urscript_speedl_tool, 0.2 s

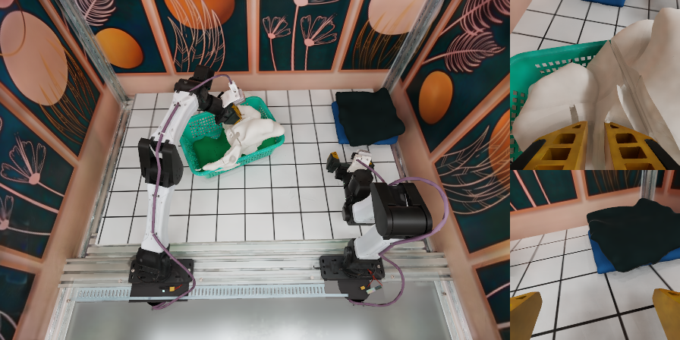R 327 846 527, 10 19 98, 98 13 -13, 93. L -64 781 663, 72 68 14, 22 -3 -98, 10. Camera 946, -1 87 49, 100 1 0

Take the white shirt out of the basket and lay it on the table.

speedl(in_tool([0.000, 0.000, 0.000, 0.00, 0.00, 0.00]), a=5) # right
rq_move(0) # right
speedl(in_tool([0.088, 0.061, -0.170, 0.19, 0.04, -0.09]), a=5) # left
rq_move(255) # left
